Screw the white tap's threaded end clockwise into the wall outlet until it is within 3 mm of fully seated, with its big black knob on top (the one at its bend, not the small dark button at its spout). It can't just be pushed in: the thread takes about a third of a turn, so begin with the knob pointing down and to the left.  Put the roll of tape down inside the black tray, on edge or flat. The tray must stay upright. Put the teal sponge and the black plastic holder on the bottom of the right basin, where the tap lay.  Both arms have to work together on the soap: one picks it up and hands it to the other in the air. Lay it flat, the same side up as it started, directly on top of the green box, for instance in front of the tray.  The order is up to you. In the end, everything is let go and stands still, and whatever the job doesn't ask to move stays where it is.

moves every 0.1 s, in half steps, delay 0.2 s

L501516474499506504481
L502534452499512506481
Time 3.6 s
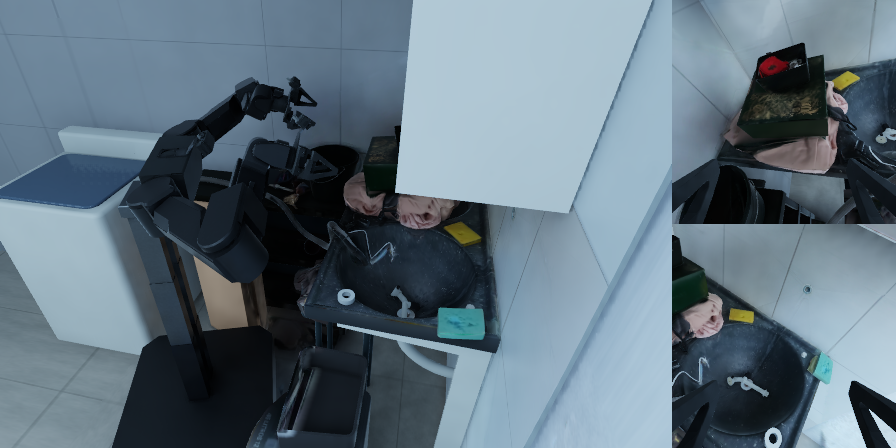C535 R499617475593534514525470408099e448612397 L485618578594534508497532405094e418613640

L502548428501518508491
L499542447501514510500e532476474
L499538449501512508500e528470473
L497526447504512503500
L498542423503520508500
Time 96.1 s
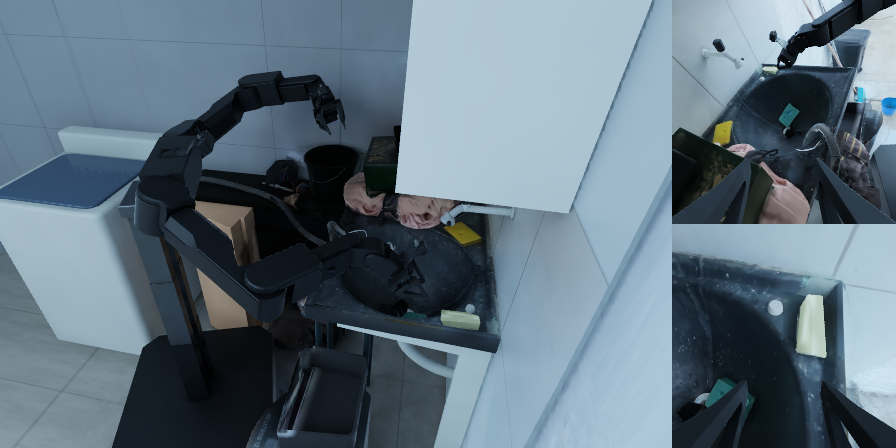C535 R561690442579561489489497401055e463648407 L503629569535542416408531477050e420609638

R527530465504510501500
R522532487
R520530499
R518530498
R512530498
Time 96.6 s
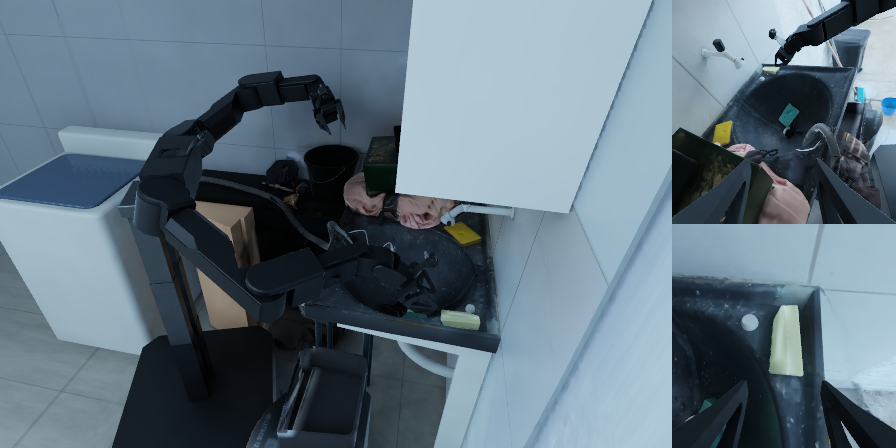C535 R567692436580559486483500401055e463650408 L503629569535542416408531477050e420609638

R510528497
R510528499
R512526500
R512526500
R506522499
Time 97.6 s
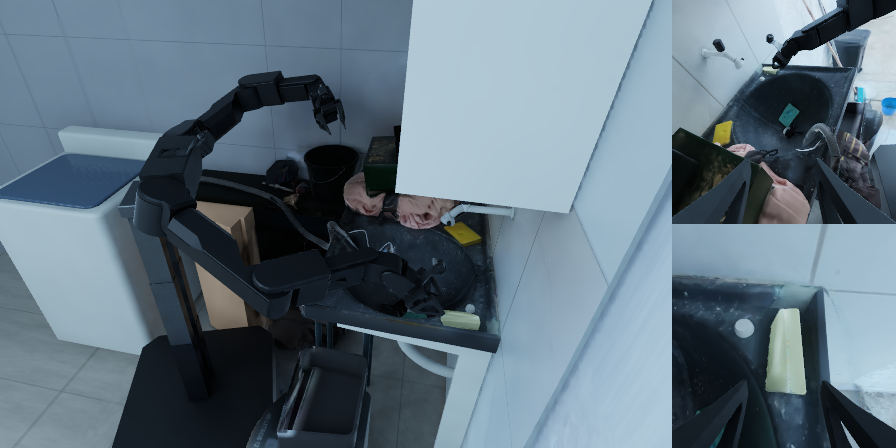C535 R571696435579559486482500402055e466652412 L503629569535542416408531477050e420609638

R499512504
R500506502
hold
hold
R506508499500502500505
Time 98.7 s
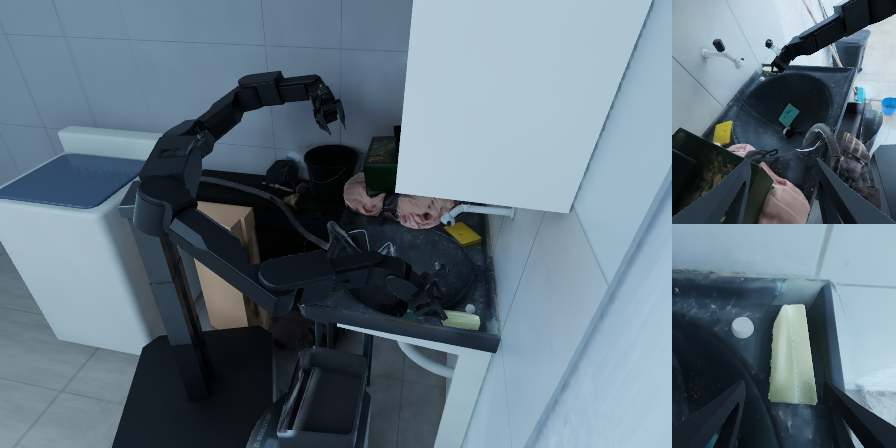C535 R575702435579559484480500402059e469654417 L503629569535542416408531477050e420609638

R511520491
R511522491
R511522493
R505514493
R499510490
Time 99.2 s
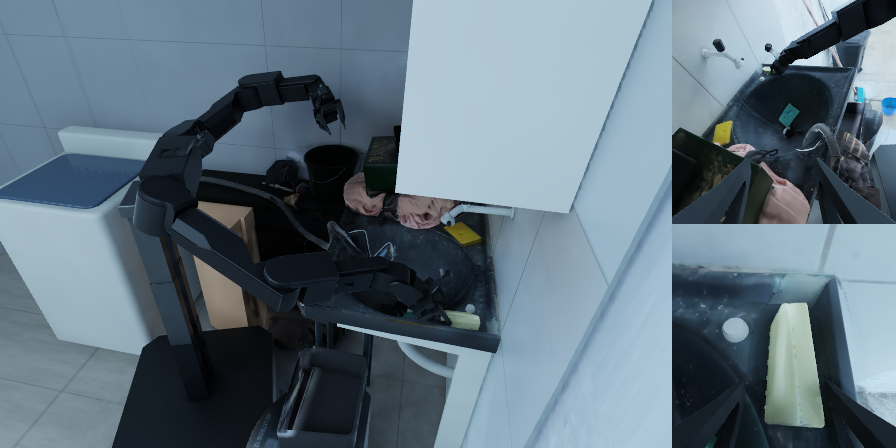C535 R578706435579559485480501402059e470656420 L503629569535542416408531477050e420609638

R497508490500502502466
R497508490500502502466
R497506494500500502479
R499504496500500502486
R499504496498500502486
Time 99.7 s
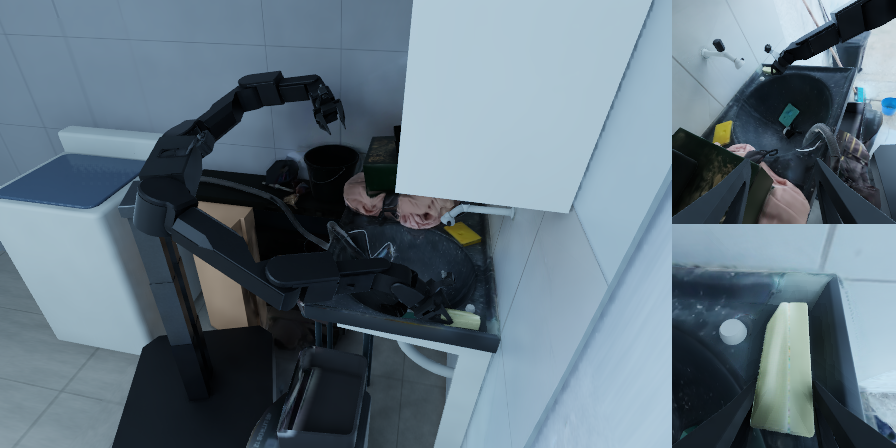C535 R579706435579559484480501402040e471656421 L503629569535542416408531477050e420609638

R499504496498500502486
R498486500
R500468502
R494450511
R487436518
R483416524499498494490
R478402527499496490490
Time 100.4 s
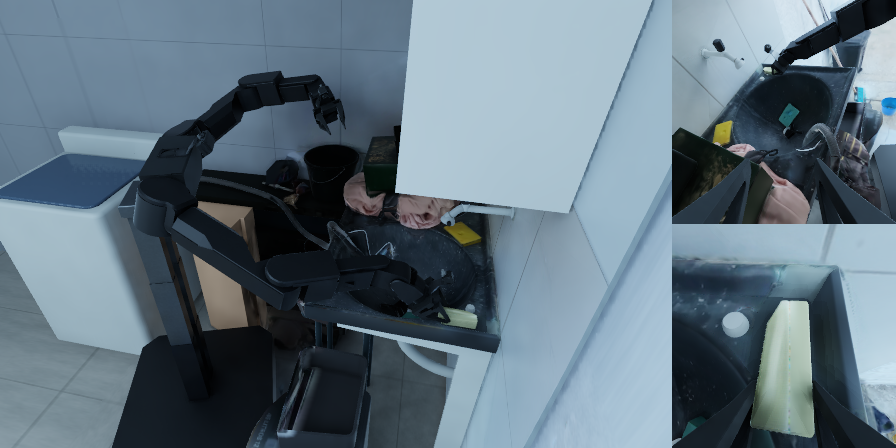C535 R575705436576563484479500402039e470654420 L503629569535542416408531477050e420609638

R491424525497494490490
R500454516497494492490
R503474504
R504474503
R504474501
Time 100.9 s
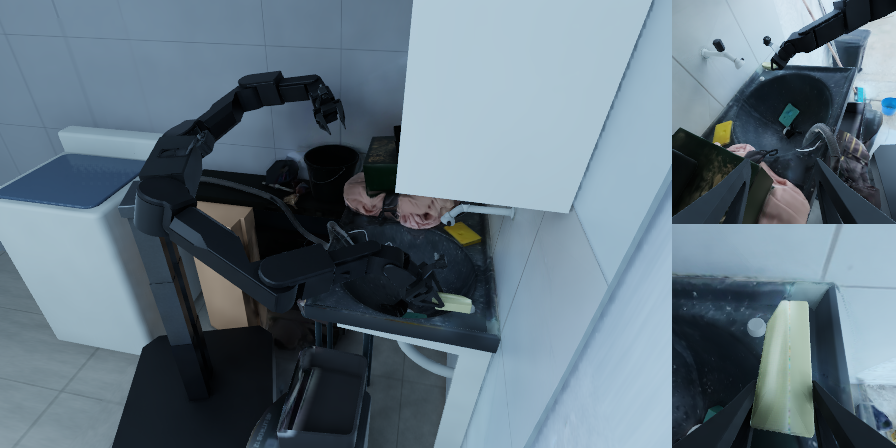C535 R572696440577562485480501402039e468651416 L503629569535542416408531477050e420609638

R504474501
R504476499
R503482494
R501492496
hold
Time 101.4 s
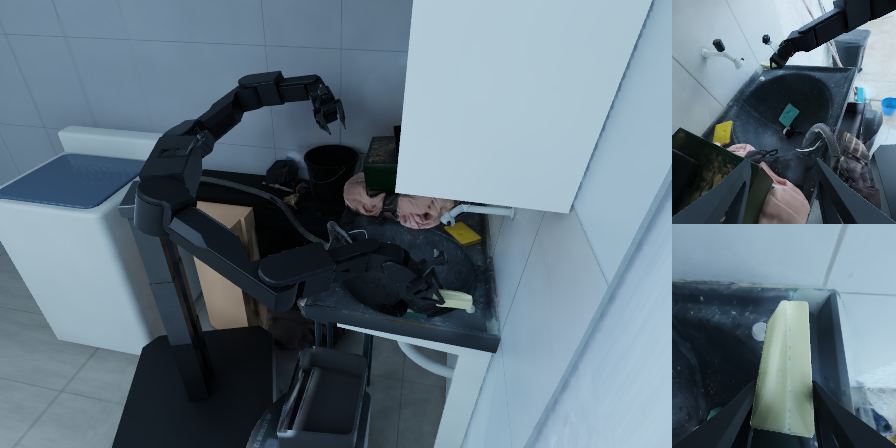C535 R573693440578560485480501402039e468650416 L503629569535542416408531477050e420609638

hold
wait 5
R478486515500486500490
R456470530500470502490
R465474520500476500490
R467470524500476498490
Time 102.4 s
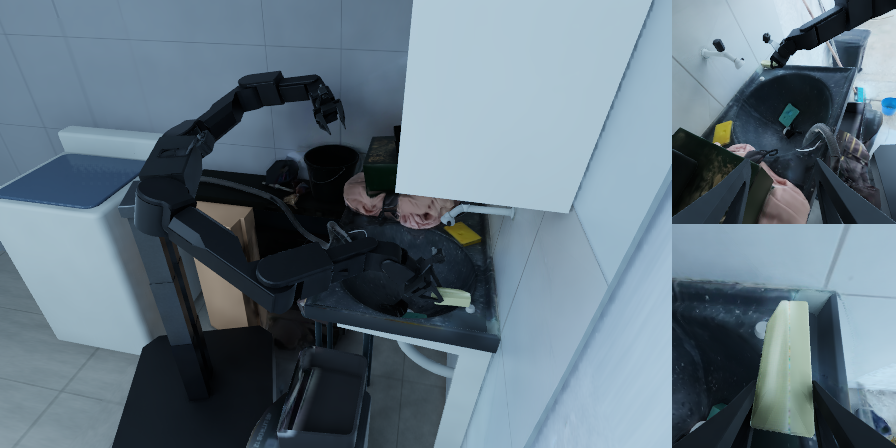C535 R568690441579561492490500400039e465649411 L503629569535542416408531477050e420609638

R456472543500464500490
R465476538500474498490
R465472521502478498490
R453472536502466502490
R465474523502476500490
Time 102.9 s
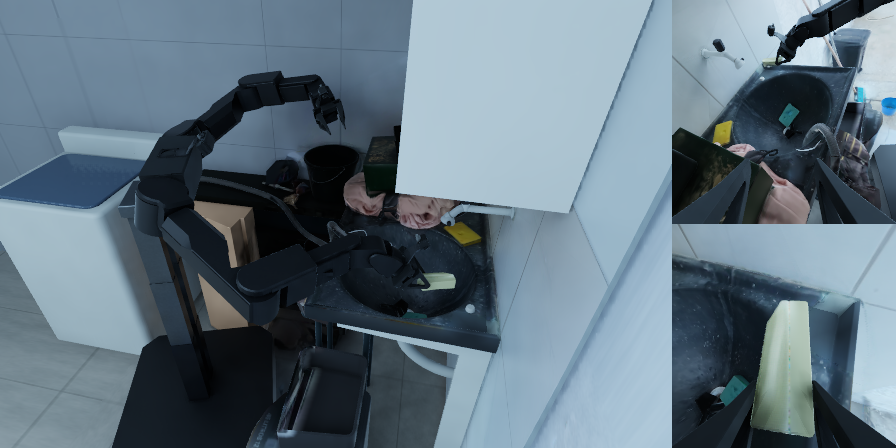C535 R560684447580560508511500401039e458645402 L503629569535542416408531477050e420609638

R465470521502478498490
R453470538502468500490
R464474527502478500490
R467470522502478500490
R453468536502466502490
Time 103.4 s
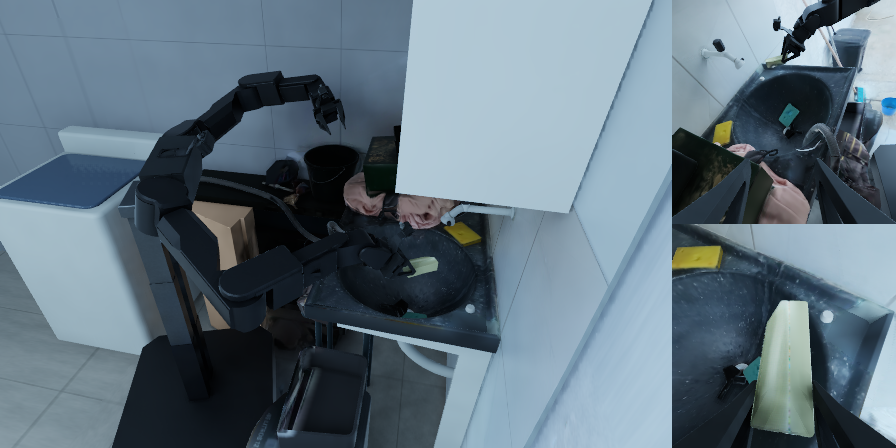C535 R549677454575560528535499407039e452641395 L503629569535542416408531477050e420609638

R467472522504478501490
R469468520504480499490
R456466539502468500490
R470466528502478498490
R476462529504480497490 L503506474501504504525
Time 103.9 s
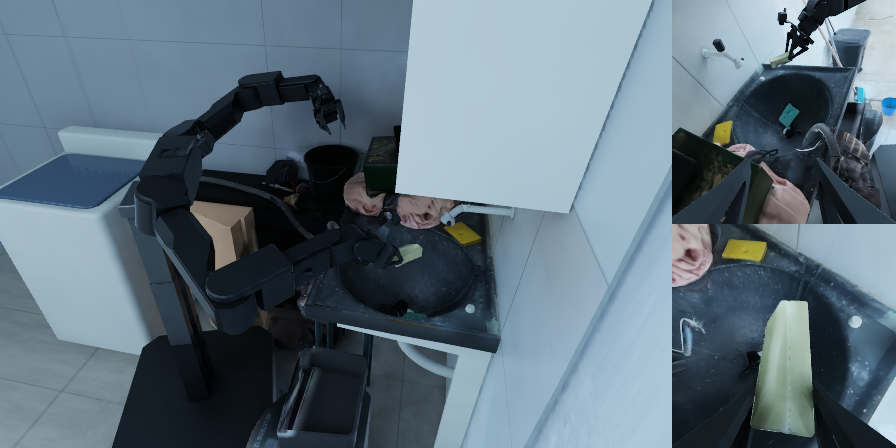C535 R539672461565562544557499418039e448638392 L503629569535542416408531477050e421609638

R464464546504468501490 L507512448503510510525
R476470531504478499490 L507512450503510508514
R481464534504480497490 L510514441503510506500
R467466548504468501490 L508516443503510510500
R481468536504478499490 L506518452503510510500
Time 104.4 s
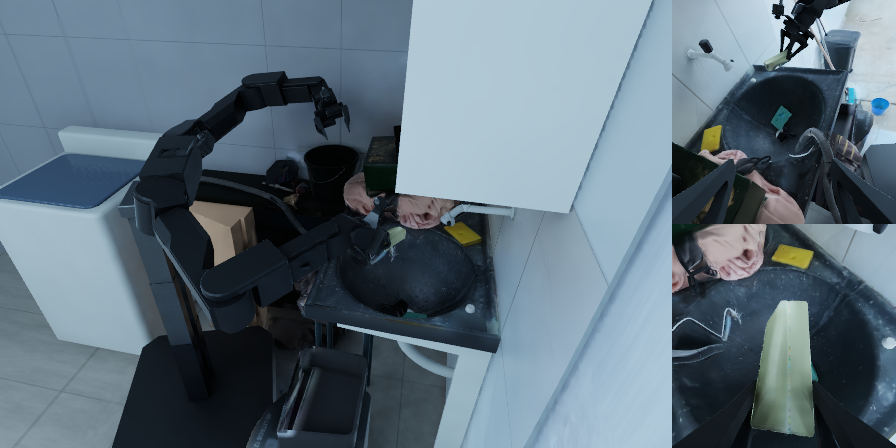C535 R531667470553562558574499433039e447636391 L504630561528544415405526482074e426608634

R485464538504478497490 L509520445503510510500
R470466555504468501490 L512522443502510512500
R484468544504478501490 L510522455503508508500
R486464543504478499490 L507520446503510508500
R475464547504470499490 L510520443502510512500
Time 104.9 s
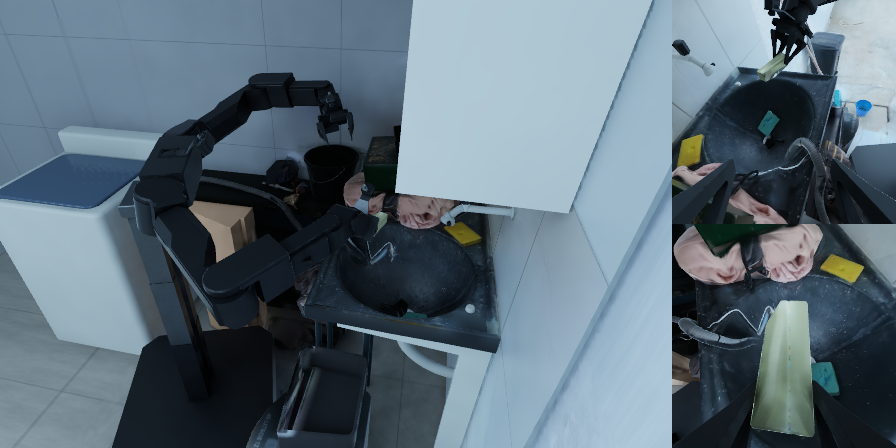C535 R524661479540562568586499449039e449635392 L505633551519547414402519490074e433606628

R489468539504480499490 L511520451503508510500
R484466544504478499490 L507524445505510509500
R471464549504468501490 L507522445502510512500
R484468540506478501490 L510518453503508508500
R491468539506482499490 L507522448503508508500
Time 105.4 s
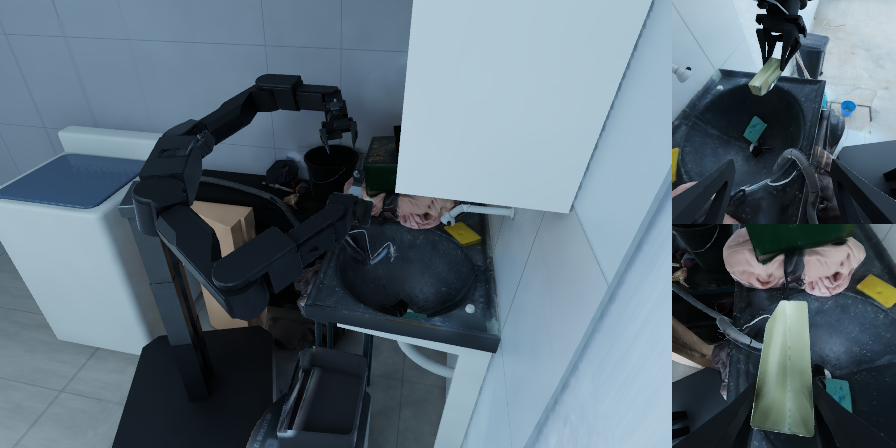C535 R516655489521562576596500474039e453633397 L507636539508549413401511497074e441605619

R483472536504478501490 L508518457503506510500
R484468542504478501490 L508520455503508508500
R492476531504486499490 L505516464503508504500
R495482522504490499490 L506514473501504506500
R493482519504488501490 L507512475501502506500
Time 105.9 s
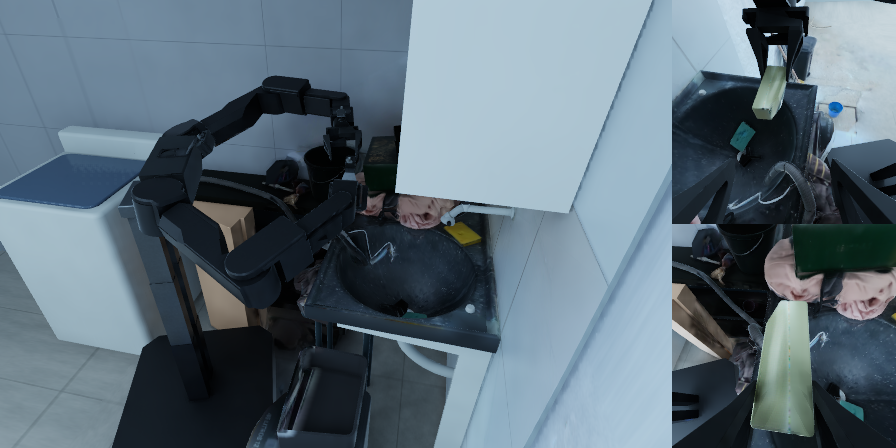C535 R511651496510561578599500488039e458632401 L507638531501550414400506502074e447604612

R493480523504488501490 L504516470503506504500
R495480526504488501490 L500514470501506506500
R495484520504490503490 L503512474501504506500
R500486518502492500490 L503514478
R496486518502492500490 L503514476
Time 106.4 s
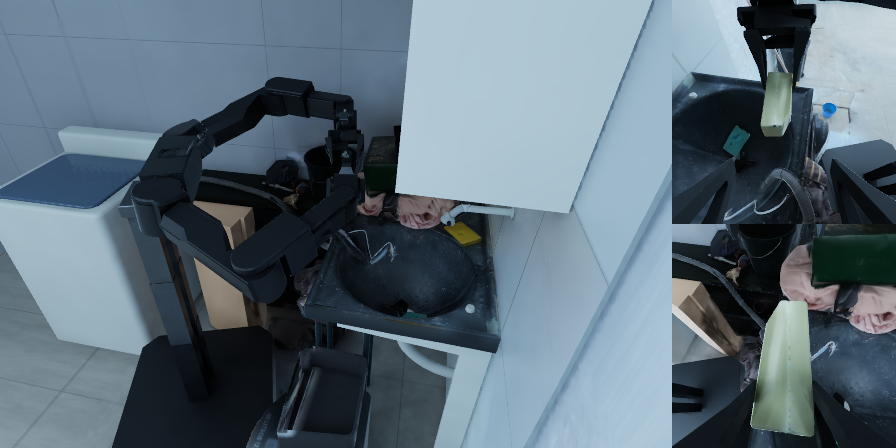C535 R509649499503561579600500497039e460631403 L508639528497550414400502505074e450605607

R495486520504492501490 L501514476501504504500
R498488516504494501490 L501512478
R500492512 L500510482
R501492508 L499510490
R501494508 L499510490
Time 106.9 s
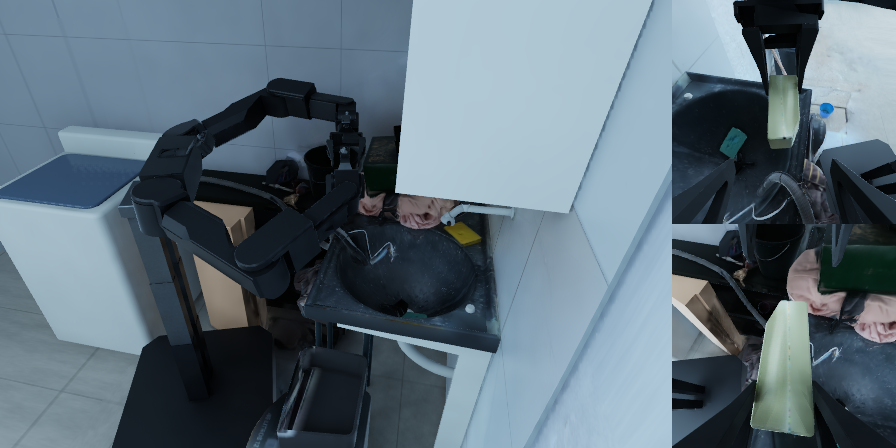C535 R508648501500561579600499501039e461630405 L509639525496551414400501506074e452605605

R503494508 L499510490
R501494508 L499510490
R501496506 L499508492
R502496502 L499504494
hold
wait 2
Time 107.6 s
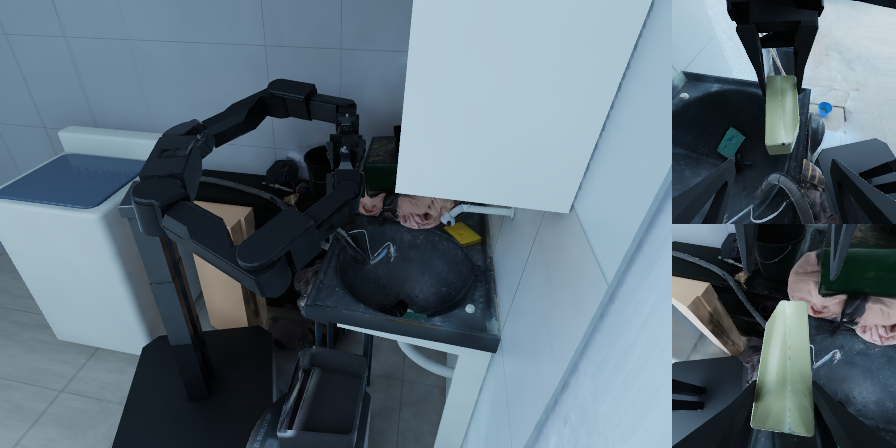C535 R508647501499561580600500502039e462630406 L508640524495551414400500506074e453606603

hold
L499512476
L500522458
L491522458502502500500
L485514462
L490508468
L490508468
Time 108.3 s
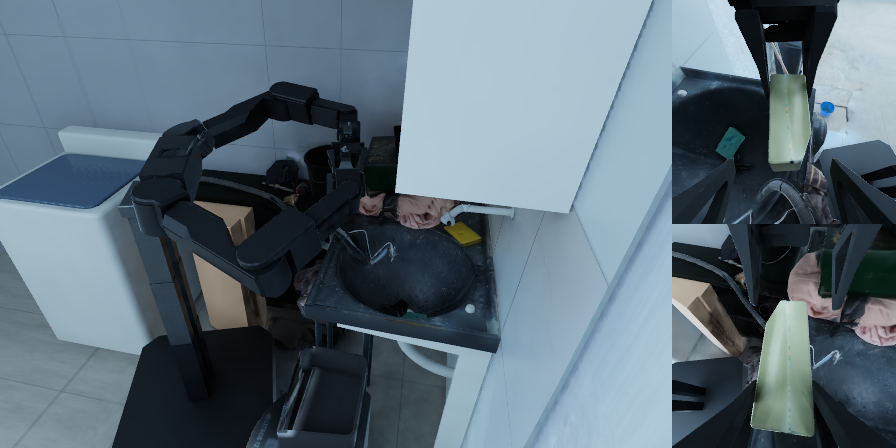C535 R508647502499560580600500502039e462630406 L510645517497553415400500504074e455607601

L488510470
L489506476
L492504481
L492504483
L491504481
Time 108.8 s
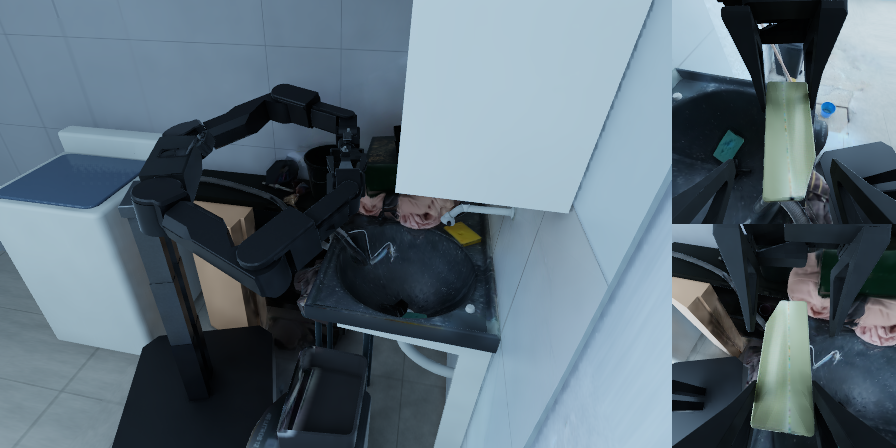C535 R508647502499560580600500502039e462630406 L509648513496553415400500504074e456608599

L491502481
L490500485
L491498491498502500460
L493498495498500500460
L493498495500502500465
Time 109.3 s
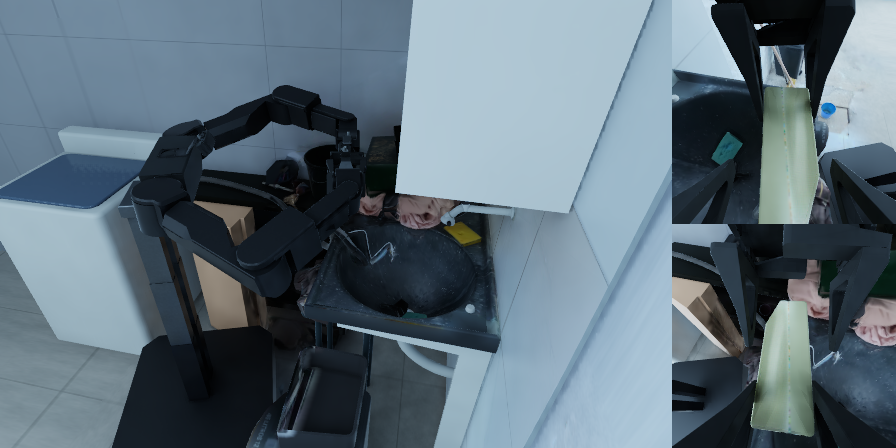C535 R508647501499560580600500502039e462630406 L509649510496553415400500504050e457609598

L496496497498502500485
R496500501 L498494500498500500489
L498496498500500500489
L498496500500500500489
L498496500
L498496500
L498496500
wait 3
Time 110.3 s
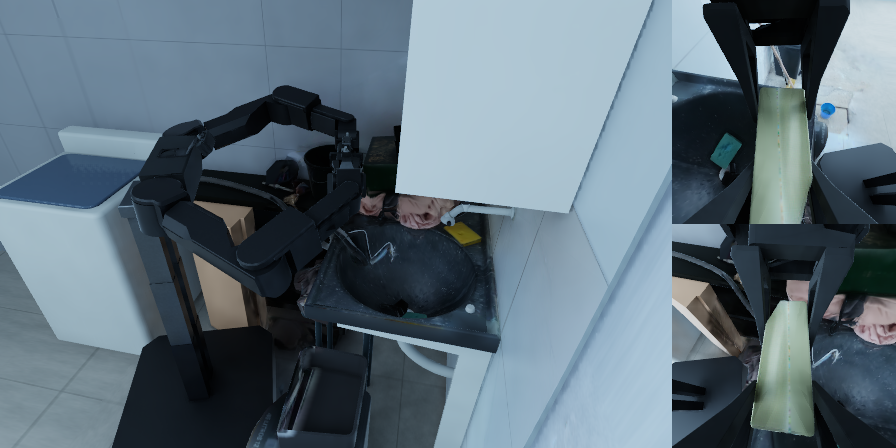C535 R508647501499561579600500501039e462630406 L508649510496553415400499504036e457609598

R498502502500498500534
R498502502500498500534
R500502500500500500525
R504502499500500502506 L505500505
R504504499 L505500505
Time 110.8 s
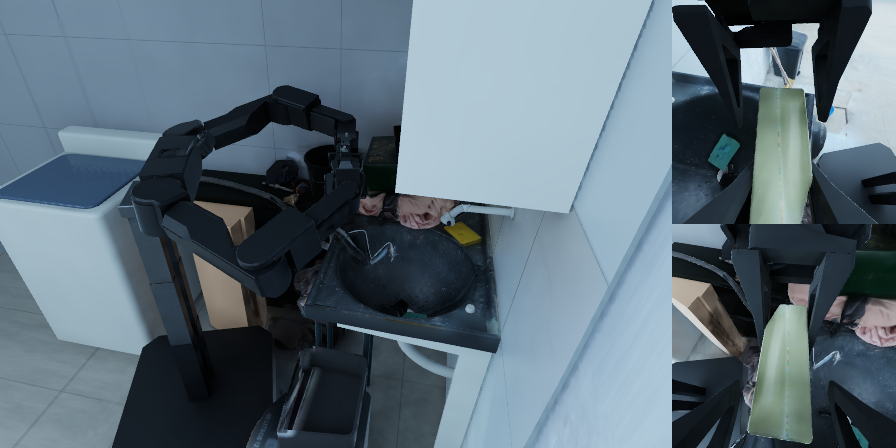C535 R508647502498560580600500502070e462630406 L507649509495553415400499505036e457609598

R506504499 L506500503
R506504497
R506492469 L504490529
R504482442 L506478557
R508478439 L514474564
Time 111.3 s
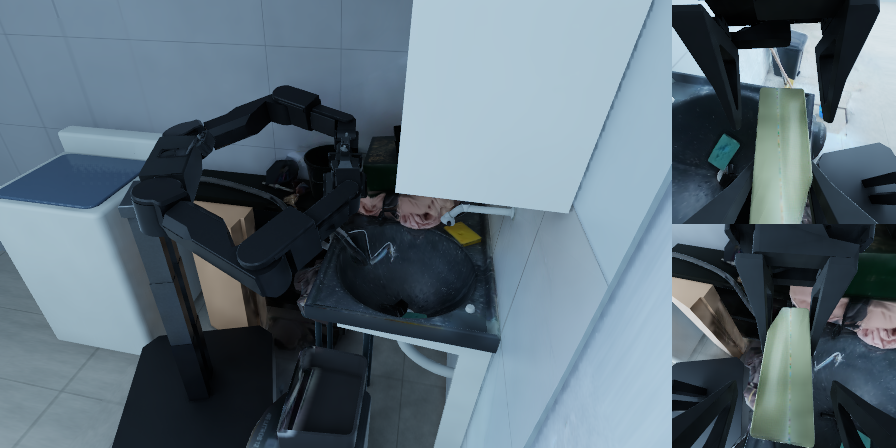C535 R506646501496560580600501505070e461630405 L507649509493552415400498507036e457609599

R513474431500508498500 L530474577499488496490
R507474434 L530478577499488496490
R508476441 L527484572501488496490
R510480443500506498500 L537486574499484496490
R505484446 L539488574499482496490
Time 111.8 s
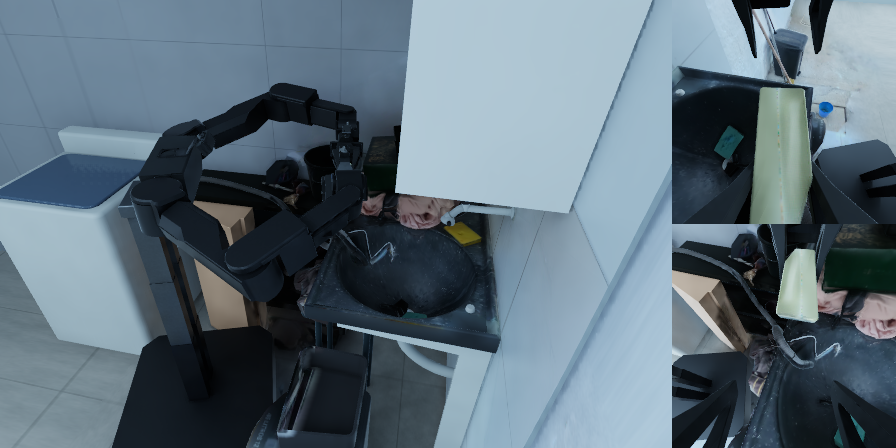C535 R507641487496560580600500505070e456628400 L511645525498551414400500502036e453608606

R505484446 L544492579499480496490
R507484445500506502500 L542496580499480496490
R507486446500506502500 L542496580499480496490
R507486446 L540500580499480496490
R505492462 L542504580498480498490
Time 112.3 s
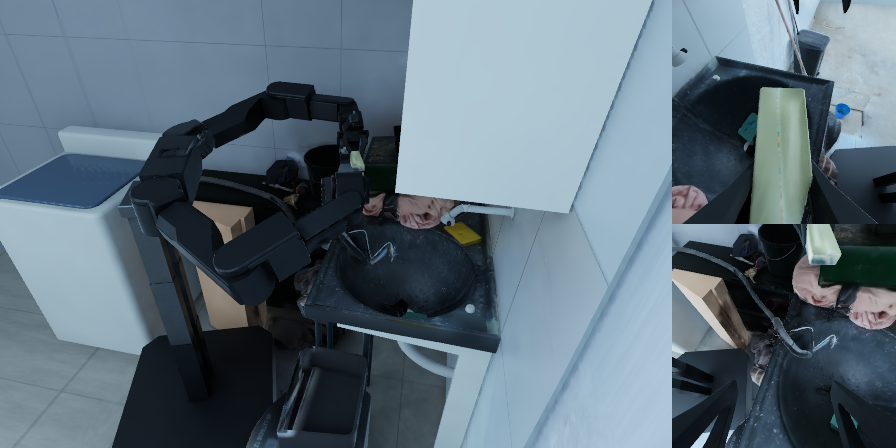C535 R507637478496560580600500505070e453626397 L518642540511550414401503490036e450609611

R507496479 L541504582498480498490
R502500488e490480497 L544504581498480498490
R501500490e490478497 L541504584498480498490
R504500486 L541506584496478497490
R504502486 L537508582498478498490
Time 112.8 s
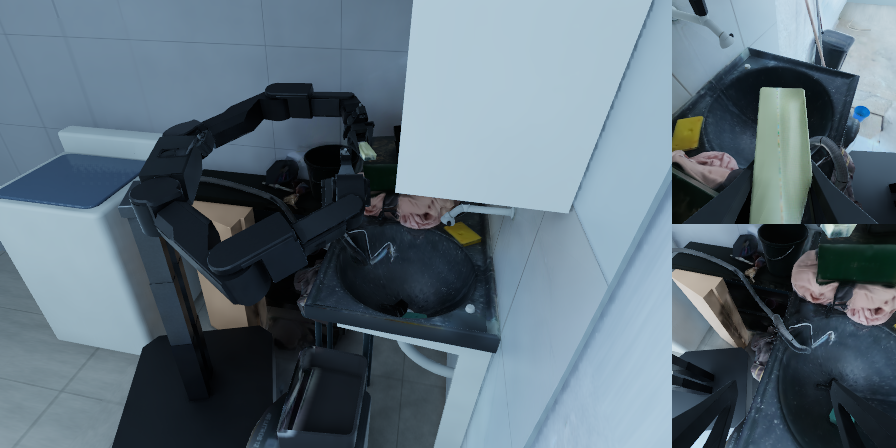C535 R507636475497560580600500504070e451624396 L528641556523549416403506476036e448612615

R503502490 L535516581498478498490
R501502494 L536522579499478496490
L525520566496482497490
L523526566496480499490
L525532568498478498490
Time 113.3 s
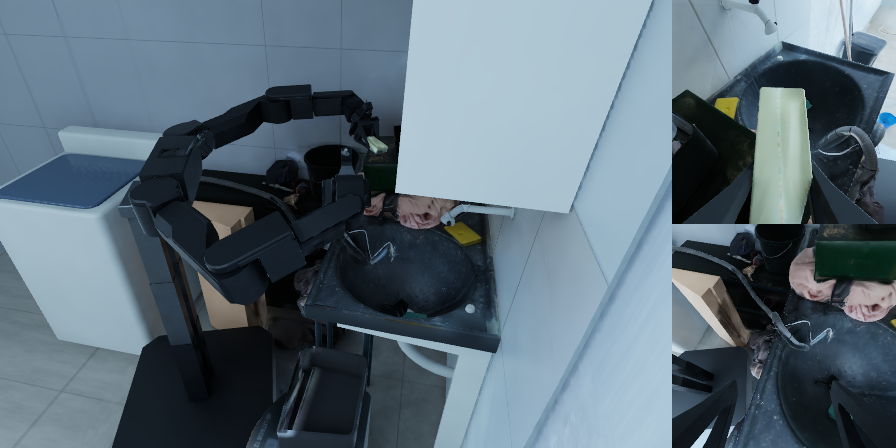C535 R507637473498560580600500502070e450623395 L536644571537546420408508462036e448615617

Re498484502 L520540561498482498490
Re498484502 L511540550498486500490
L506534529498492502490
L500534516
L500524512500498500527
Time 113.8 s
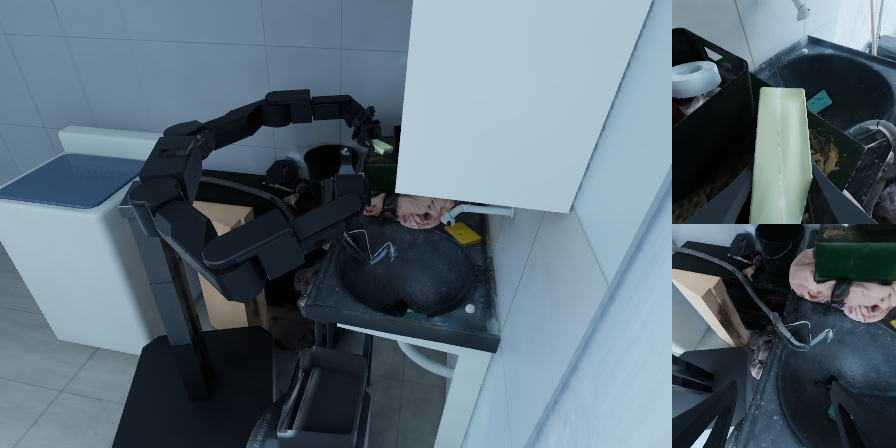C535 R507636473498560580600500503070e450621395 L540652580547544424413509451036e447620620

L500514512502498500527
L498504512502498500519
L498504512
L499504510
L498504512
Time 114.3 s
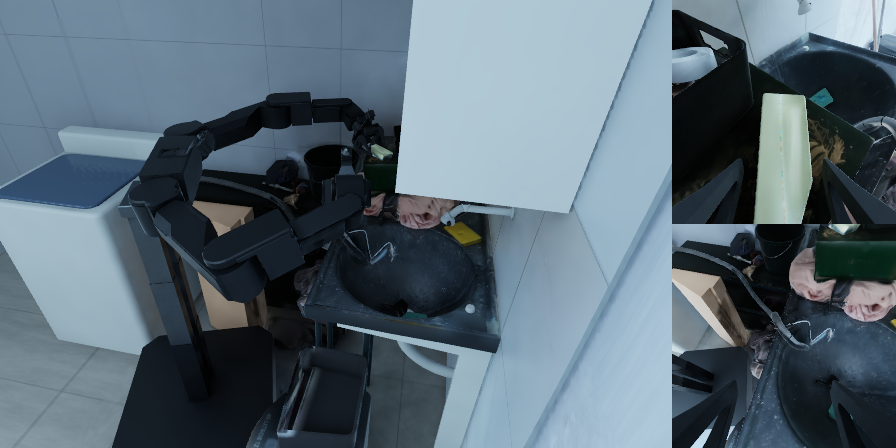C535 R507636473498560580600500503070e450621395 L540654581547544423413510452061e447621621

L499504510
L489482523
L479462534
L476442543
L477436537
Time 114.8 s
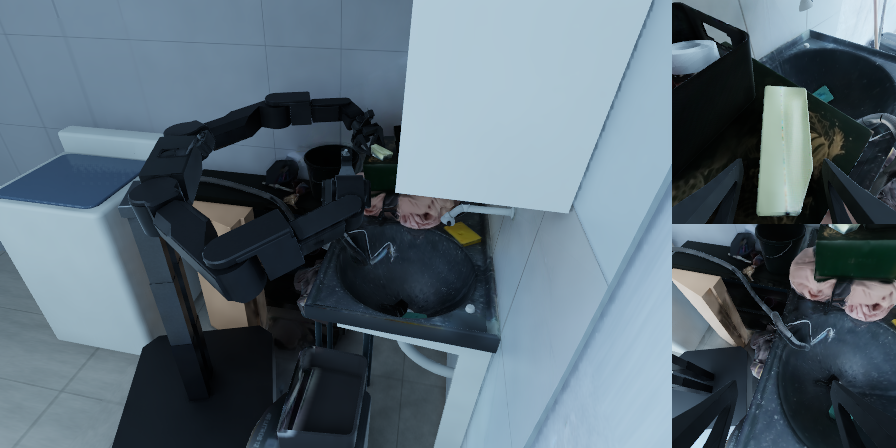C535 R507636473498560580600501503070e450621395 L538650586548544424413508451061e445620622

L485456524
L483470518
L484474514
L486472514
L487474508
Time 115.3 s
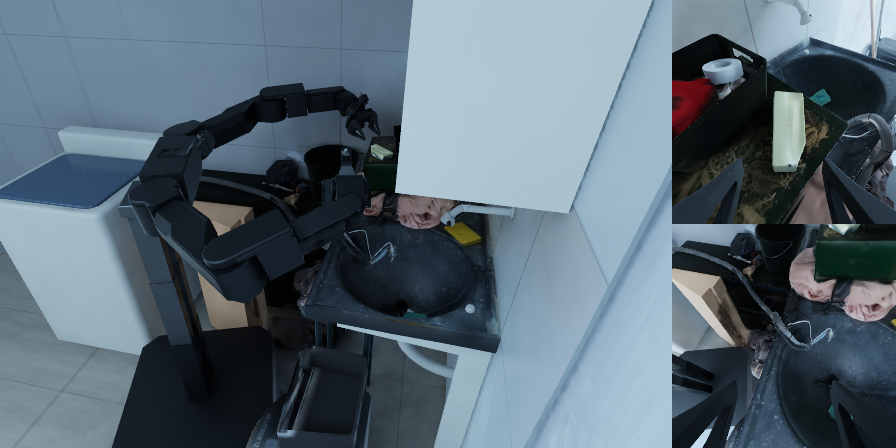C535 R507636473498560580600500503070e450621395 L534641592549544424414509450061e440616626

L491480505
L491482505
L491482505
L491482507
L491482507
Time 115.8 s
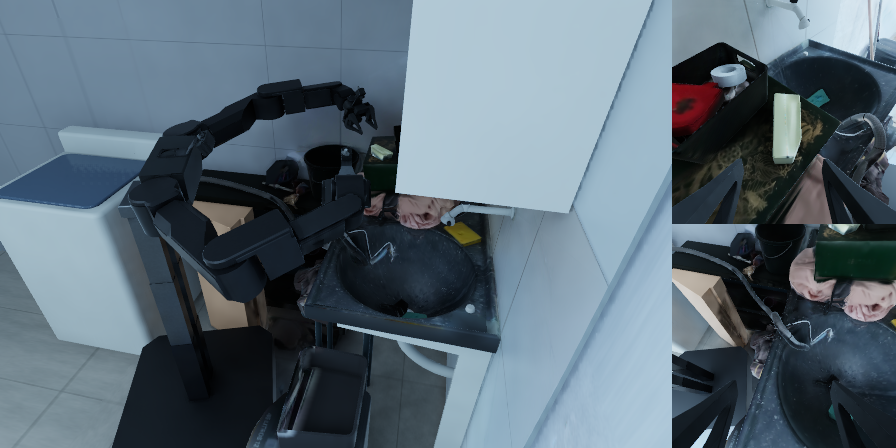C535 R507636473498560580600500503070e450621395 L532638594548544424414509450061e438614627

Re498488502 L492486503
Re498488502 L496492499
L496494497
R502504500 L498494498
R502504502 L498494498
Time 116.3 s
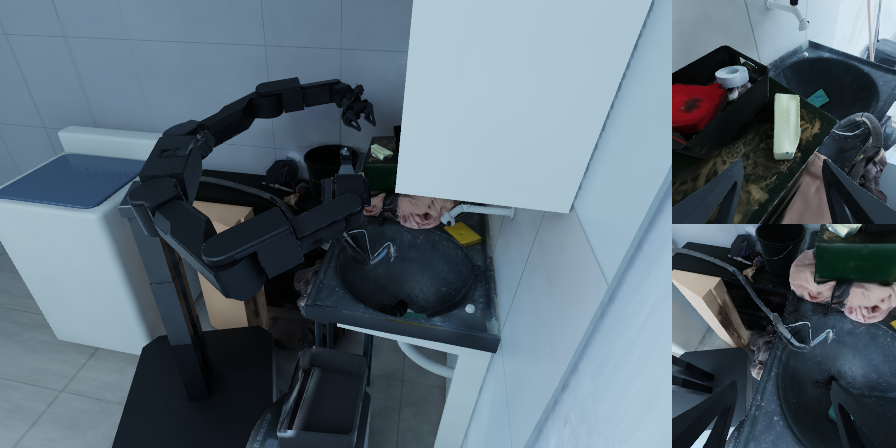C535 R507636473498560580600500503070e449620395 L531636595549544424414509450061e437613627

R500504502 L498494498
L498494498
L498496498
R500504502
hold
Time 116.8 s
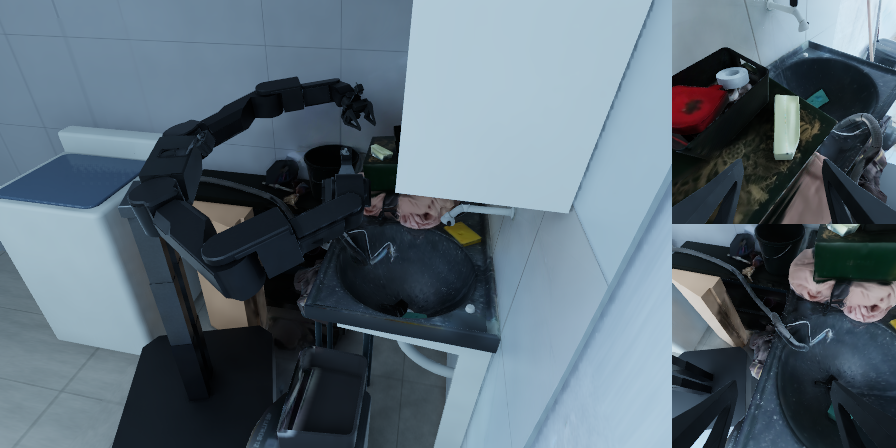C535 R507636473498560580600500502070e449620395 L531635595549544424414510450061e437613627

hold
hold
hold
hold
hold
